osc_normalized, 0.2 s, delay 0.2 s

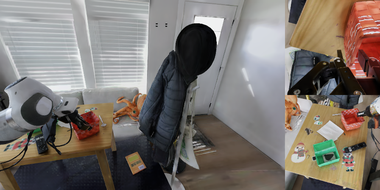R 507 -132 77, 44 -33 -84, 70 71 9, 32. Camera 15 -434 478, 92 2 -39, 3 -100 1

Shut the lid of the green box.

[0.006, 0.093, 0.105, 0.083, 0.089, 0.006, 0.28]
